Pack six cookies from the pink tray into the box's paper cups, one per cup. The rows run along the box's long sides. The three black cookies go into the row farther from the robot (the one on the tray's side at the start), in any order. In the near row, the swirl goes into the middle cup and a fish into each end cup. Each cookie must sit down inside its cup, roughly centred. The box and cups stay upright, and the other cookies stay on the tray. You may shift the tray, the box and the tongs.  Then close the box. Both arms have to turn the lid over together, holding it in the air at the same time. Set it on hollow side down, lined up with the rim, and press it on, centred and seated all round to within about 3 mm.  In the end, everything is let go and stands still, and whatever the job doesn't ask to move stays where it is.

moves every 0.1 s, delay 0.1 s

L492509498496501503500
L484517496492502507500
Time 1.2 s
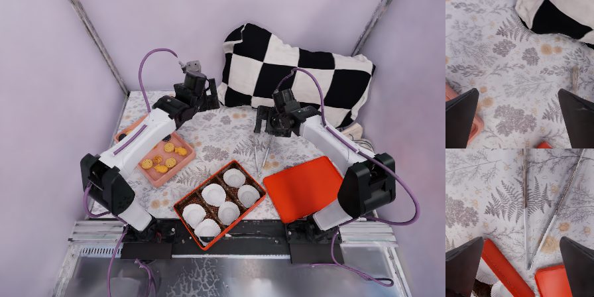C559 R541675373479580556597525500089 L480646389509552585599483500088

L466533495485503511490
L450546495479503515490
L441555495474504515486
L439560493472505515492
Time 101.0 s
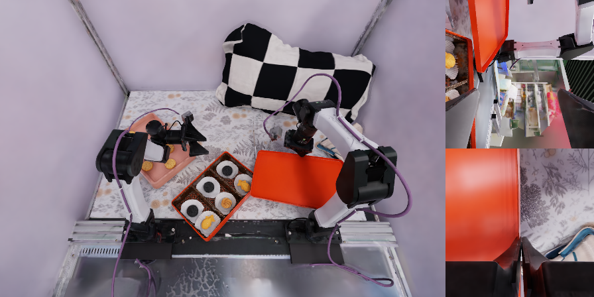C559 R574683352492600501531501595003 L483668354600500499500400502088

R467466491500566500498
R464472485497570503500
R464474485497569504500
R463471498502564503500
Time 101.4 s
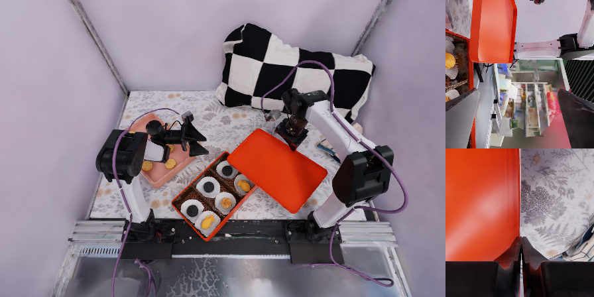C559 R563676352496600507575499566002 L483668354600500499500400502088

R463469508507562504500
R462471511509554504499
R462474510509548504499
R461479509507532503499
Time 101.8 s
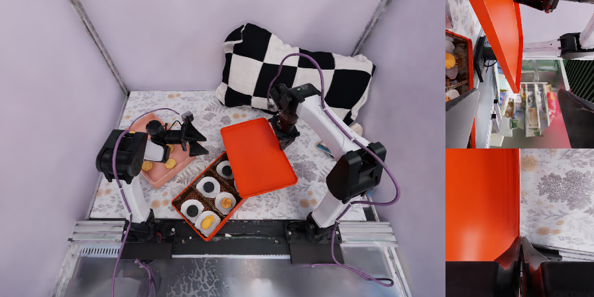C559 R551670352499600510598500519002 L483668354600500499500400502088

R460483509506518502499
R461487510506509501499
R462489510506505501499
R468493510507503501499
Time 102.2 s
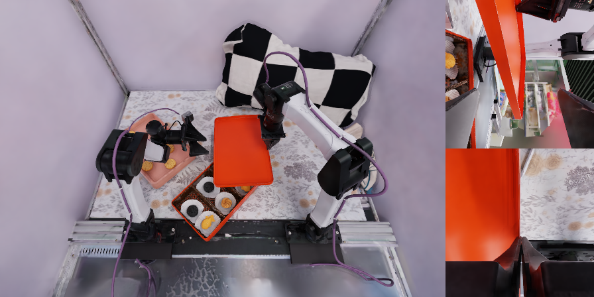C559 R539669352500599511600500502002 L483668354600500499500400502088

R474496511507503502499
R483496511507502502499
R488496513507502502499
R492494514508501502499
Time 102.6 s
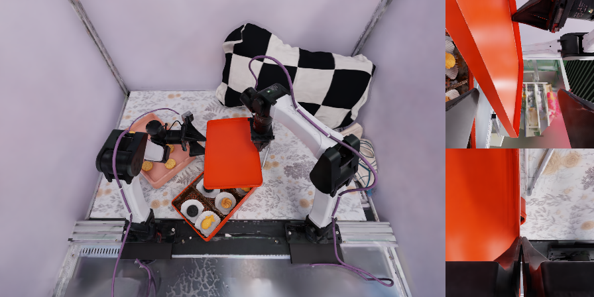C559 R531671351501600510600499501002 L483668354600500499500400502088

R495492514508501502499
R496491513507501502499
R497491512507501501499
R498491512506501501499
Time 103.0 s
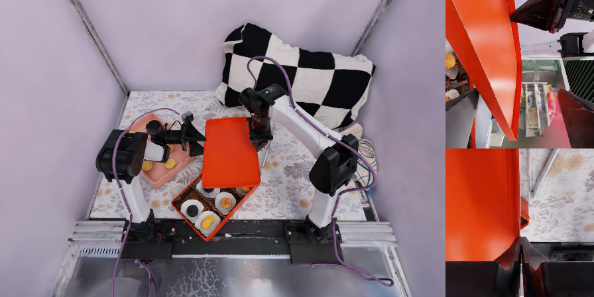C559 R530672351500599511600500501002 L483668354600500499500400502088

R498491512506501501499
R498491511506500501499
R497491510506500502499
R498493507504500502499
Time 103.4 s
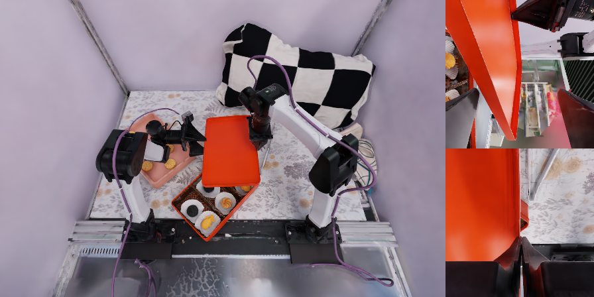C559 R530671353501599513600499500002 L483668354600500499500400502088

R499496504
R500497501
R500497500
R501498500
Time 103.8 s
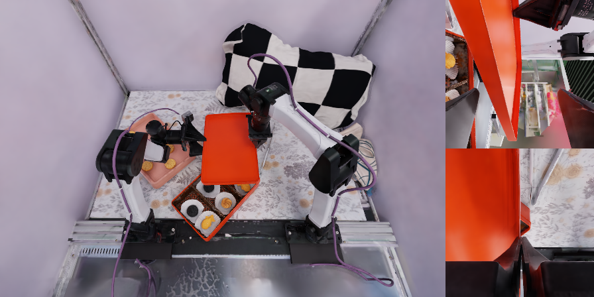C559 R530670354500599516600500500002 L483668354600500499500400502088

R501498500
R501498499
R500498499
R500498499
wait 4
R500498499
hold
hold
hold
L500500500500500500460
L500500500500500500460
L500500500500500500460
L500500500500500500460
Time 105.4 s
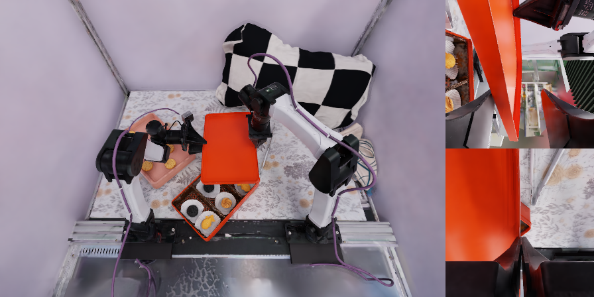C559 R529670354499599516600501500002 L483668354600500499500400502046

L499500500500500500460
L499500500500500500468
R501503499 L500500500501500500484
R501505499 L500500499501500500485
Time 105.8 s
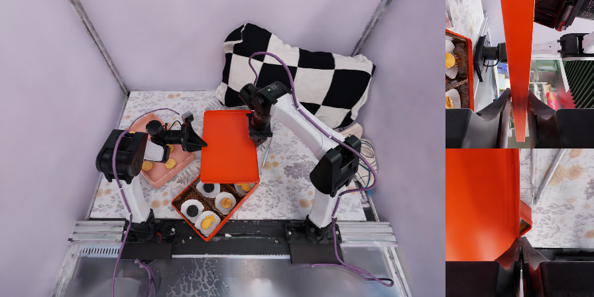C559 R529669354498599517600502500001 L483668354600500499500400503015

R501504499 L500500499501500500485
R501504499499500498535
R501504499499500498535
R501504499499500498529
R502504500
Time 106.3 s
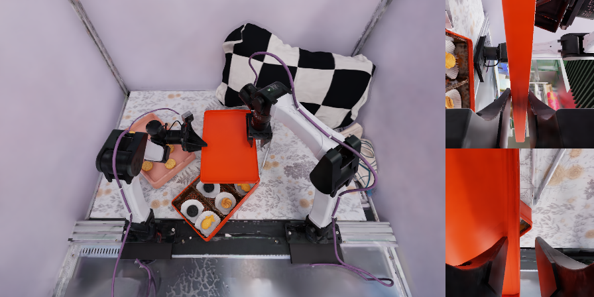C559 R529669354498599517600502500034 L483668354600500499500400502015

R502504500
R502504500
R502504500
R495503503501503507500
R489502507502506515500
R485498508504510530506
R482492511506515542506 L500498501
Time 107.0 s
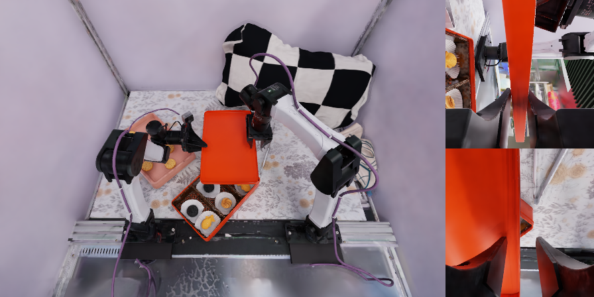C559 R529670354492598516600508498036 L483669353600500498500400502015

R482486512508517551507 L500497501
R479480513509516556500 L500497501
R478475514510511560500 L500497501
R477469514511507562500 L501497501
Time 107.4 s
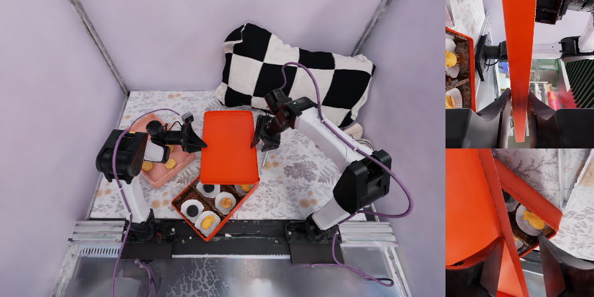C559 R530672353462590523589542481043 L483669353600500498500400502015

R484477509509504558505 L501498501
R491487502507501552505 L500498501
R491485500508494551500 L500499502
R490481502510489550500 L500499502
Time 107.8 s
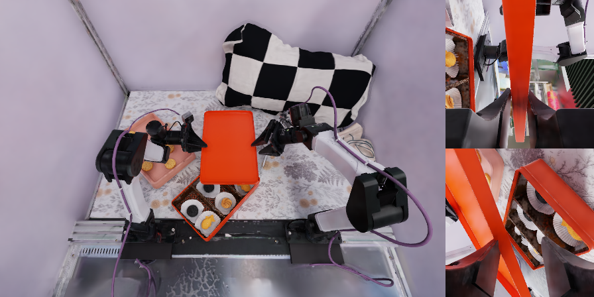C559 R530673354427561531555579474048 L483668353600500498500400502015

R491480502511484545500 L500499502
R492481502512480541500 L500499502
R493481500514476534500
R495482496515474529500
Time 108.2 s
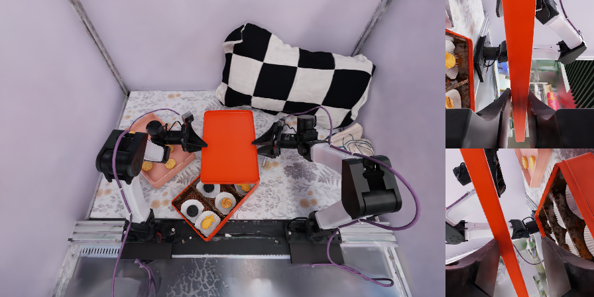C559 R527673355407526525521596481048 L483668353600500499500400502015

R498483492516475522500
R500484489515476516500
R502484487514481510500
R503485489512487506500
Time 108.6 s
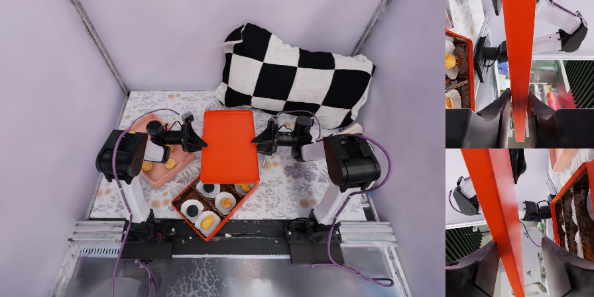C559 R525672356401504510503599489048 L483668353600500499500400502015

R503485491510491503500
R502489495508494502500
R502493497505496501500
R502495498504497501500
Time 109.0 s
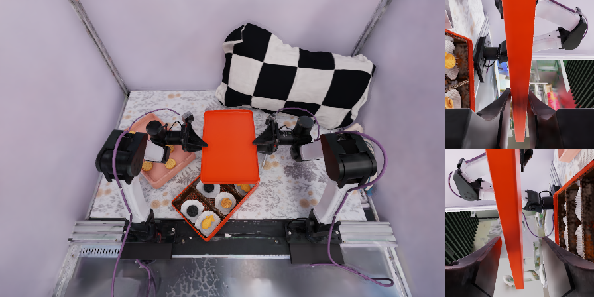C559 R526669354400500503500600495048 L483668353600500499500400502015

R502496499503497501500
R501498500
hold
hold
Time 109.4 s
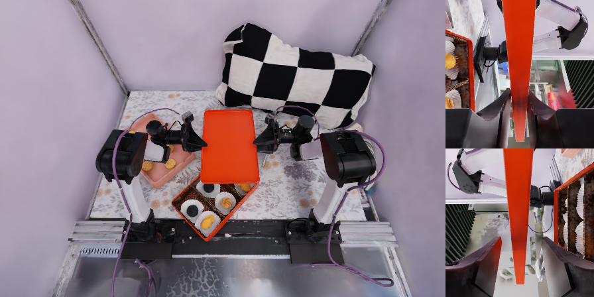C559 R526668354400499498499600499048 L483668354600500499500400502015

hold
hold
hold
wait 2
R500501500499501500460
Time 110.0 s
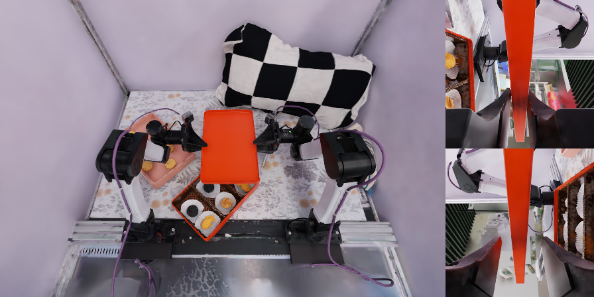C559 R526668354400499498499600499048 L483668353600500499500400502015

R500501500500501500460
R500501500500501500463
R500501500500501500486
R500501500500501500486
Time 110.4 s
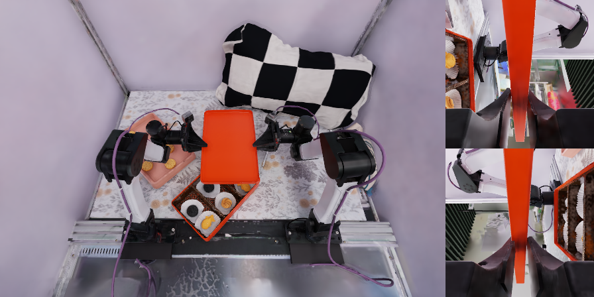C559 R526668354400499498499600499015 L483668353600500499500400502015

R500501500500501500486
R500500501508501500490 L500499501508500500490
R500499501516501500490 L500498501516500500490
R500491502536501500490 L500490502536499500490
R500482503553501500490 L500482503553499499490
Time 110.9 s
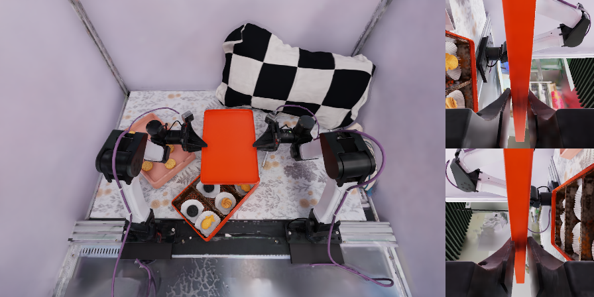C559 R526669354400499498499600507015 L483668353600500498500400493015

R500468504567501500490 L500468504567499499490
R500461506574501500490 L500460505575499499490
R500460507576501500490 L500460506576499500490
R500463507575501500490 L499464507576499500490
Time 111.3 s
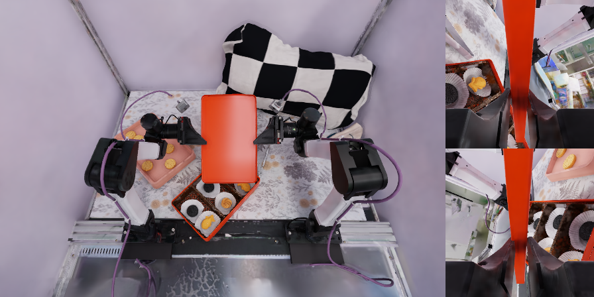C559 R526659354400499498498581559015 L483659353600500499499419441016

R501474507574501500490 L500475508574499500490
R501482507573502500490 L500484508573499500490
R501496507573502500490 L500498509573499500490
R501505507574501500490 L500506508574500501490
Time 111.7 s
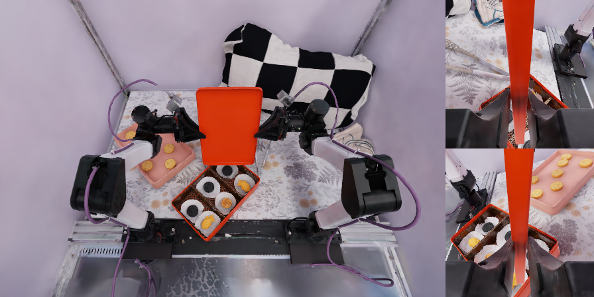C559 R526649355400500498498522598015 L483649355600499500499478403016

R501519505574501500490 L501521507575500501490
R501531504574501499490 L501533505574500501490
R501537503575501499490 L501540505575500501490
R501537504577500500490 L500541507578500500490
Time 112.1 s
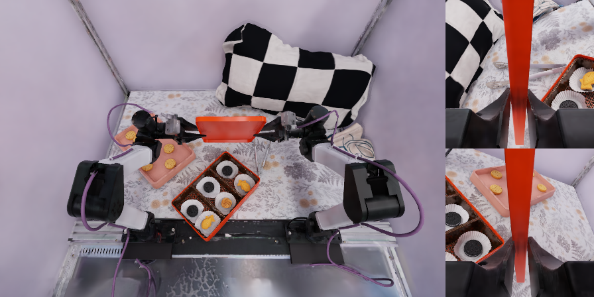C559 R526654356400500500500455589015 L483653356600500499499544410015

R501534505578500500490 L500538508578499500490
R500531504578500500490 L500534508579499499490
R500516501567500500490 L500519505568499499490
R500505499556499500490 L500508503557499499490
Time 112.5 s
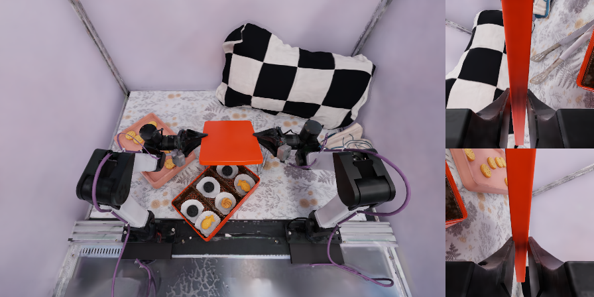C559 R526665359400501501500409541015 L483665358600501499499591458015

R499499497537499500490 L499501501538499499490
R499500495522499500490 L499502499523498499490
R499506494510499499490 L499508499510498500490
R499509494503499499490 L499511499504498500490
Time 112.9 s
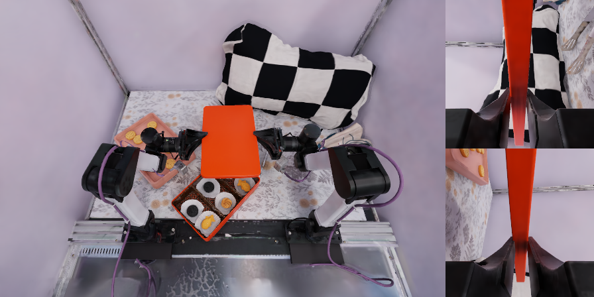C559 R526664360400500501500400502015 L483663359600500498500600497015

R499510494 L499512500
R499510495497499499490 L499513500
R499510495496499499490 L499512500497498500490
R499507497496499499490 L500509501497498500490
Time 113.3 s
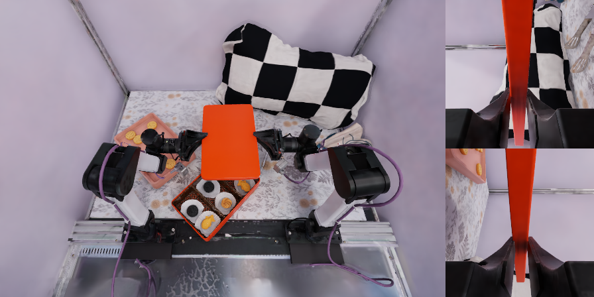C559 R526665359400500501500400498015 L483664359600500498500600501015

R500504498497499500490 L500506502497498500490
L500503503
L500501503
L500501503
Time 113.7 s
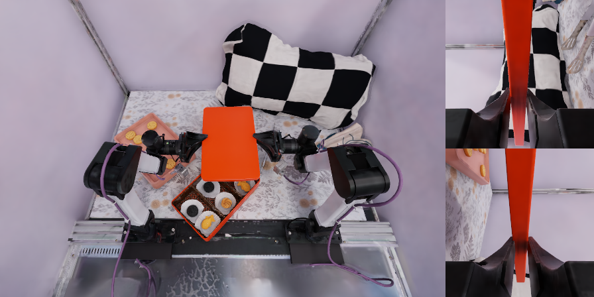C559 R526666358400501501499400500015 L483666358600500498500600499015

L500501503
L500501503
L500501503
R500498499 L500501503
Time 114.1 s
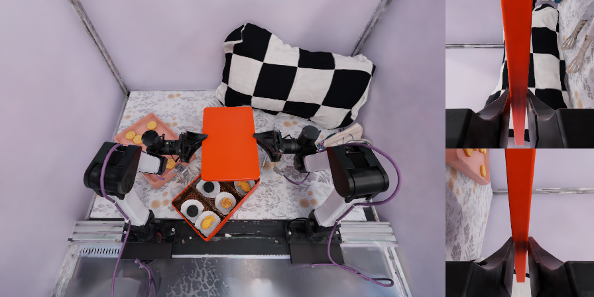C559 R526666359400500501500400501015 L483666358600500499500600499015

R500498499 L500501502
hold
hold
hold
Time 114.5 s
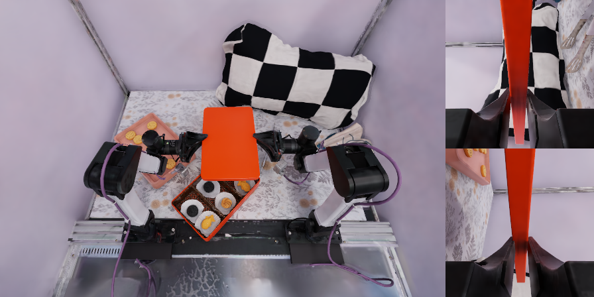C559 R526666359400500501500400502015 L483666359600500499500600498015

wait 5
L500500501500500500525
L500500501500500500525
L500500500501500500523
R500498501 L501500495501504501500
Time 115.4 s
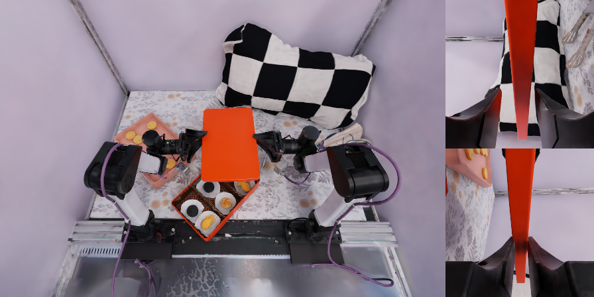C559 R526667358400500500500400503015 L483666361600499504501600498037

R500497503 L501500492500505501500
R500497503 L501501492500505501500
R500497503 L501500493500505501500
R500497503 L492500496500499500500
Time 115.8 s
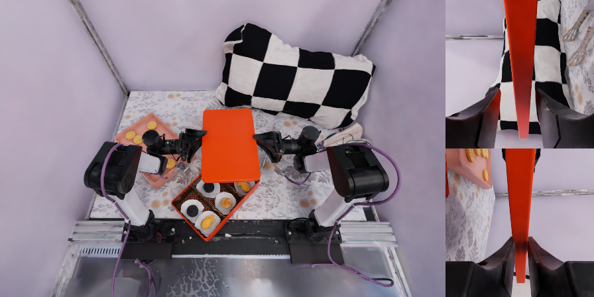C559 R526667357400500499500400503015 L483666361600499504501600499038

R500497503 L483499500500492500500
R500497503 L466499506496481500500
R500497503 L455496508494473499500
R498499497500503500490 L460494510482473499500
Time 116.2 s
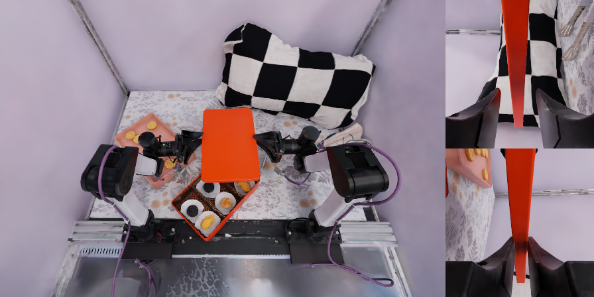C559 R526667358400500500500400503015 L477667360599500510500600496038

R495500491498505500490 L471497510471477497500
R489503475494511498490 L482503509459482495500
R483508461489515497490 L484510508451483493500
R479511453487518495490 L483513510447482492500
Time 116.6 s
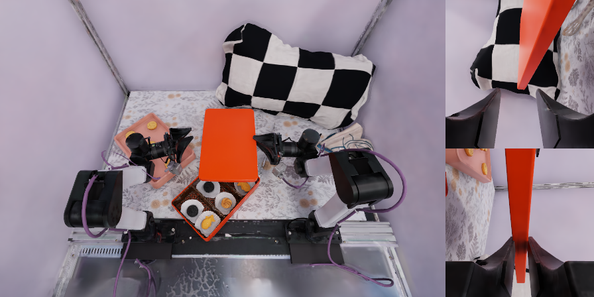C559 R525666354400501506499400505015 L469662361596502530505597478038

R481513456487521494490 L482510510447482492500
R491525472484531490490 L482510508447481492500
R500537485481539487490 L483510506447481492500
R503536490484539487490 L483511503447480492500
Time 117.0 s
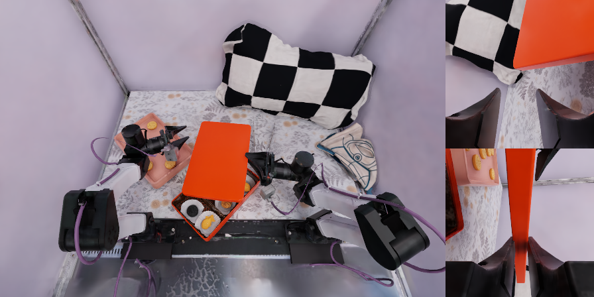C559 R517666336402506520496401511015 L464663364590512541517579440038

R505531491488536489490 L484510502447479492500
R505523489493532491490 L482515495441475492500
R505512487497529495490 L482520490435471491500
R503503485501528499490 L483520488436469492500
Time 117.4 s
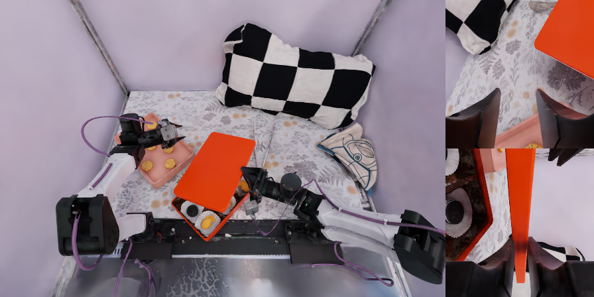C559 R513673326411521541487403521015 L460663366583528548534542416038

R501496484503528502490 L484520488438468492500
R497493479505527504490 L486517488441466494495
R492489475507527507490 L488513488444465495495
R487486476508523512490 L490511487446462497492
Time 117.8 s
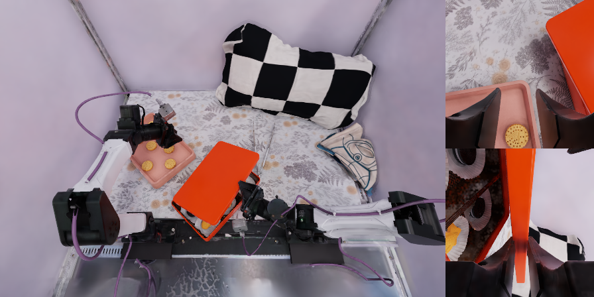C559 R511680315421529554477404518015 L455667364571550548560491420036

R483484477507520516490 L493510486447460498495
R488490486503515517490 L496511483448457500491
R490496491500509515490 L498511482449454502494
R493499496498505513490 L499512481451450506489
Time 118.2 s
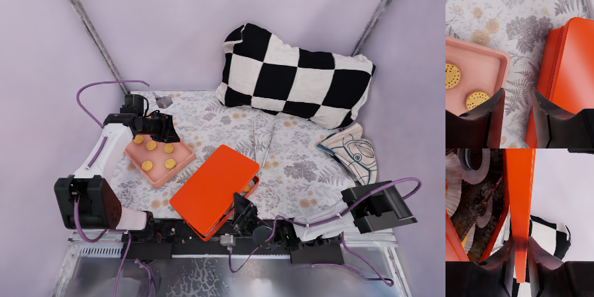C559 R507683307429524566477403510015 L453669362556572541582460459027

R494501498497503511490 L500513480452447509493
R496501498497502509490 L501514479455444513487
R497501498497502508490 L501514478458442517491
R499499498497502507490 L501514478464443521489
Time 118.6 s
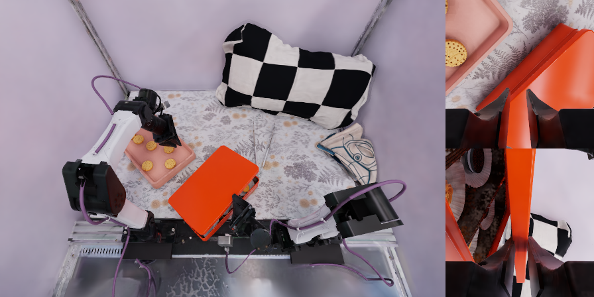C559 R506685307429522568480403510015 L455673357534591524590461518014

R499499498497502507490 L501513479469444524495
R499498498497502507490 L502510485478457522491
R499498498498502507490 L503507490485469518500
R499498498498501507490 L500503495492481512500
